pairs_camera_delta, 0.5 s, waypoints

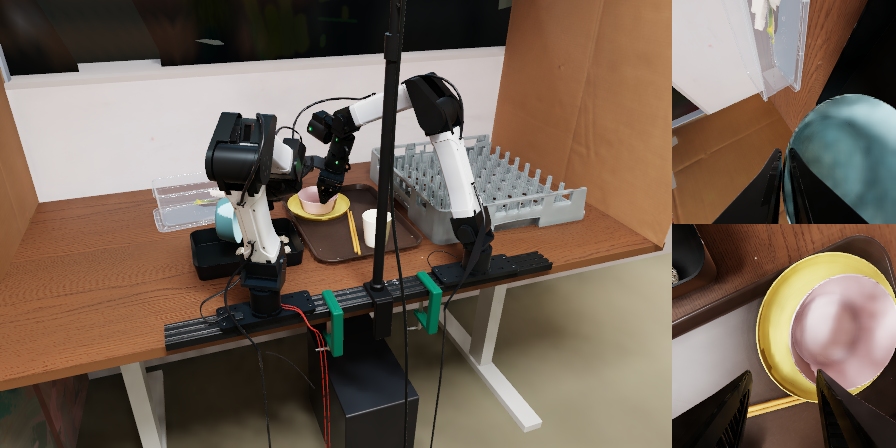R -30 -81 1381, -27 75 60, 10 -59 80, 50. L -245 -66 1218, -79 15 60, 19 98 -1, 6. Camera 688, 0 -87 -49

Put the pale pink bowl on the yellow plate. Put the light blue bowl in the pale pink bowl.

R: position x=+44 y=-19 z=-44 rotation rx=-1.1 ry=+5.4 rz=+6.8 grip=+1 | L: position x=+14 y=-28 z=+27 rotation rx=+5.9 ry=+8.2 rz=-17.9 grip=-6
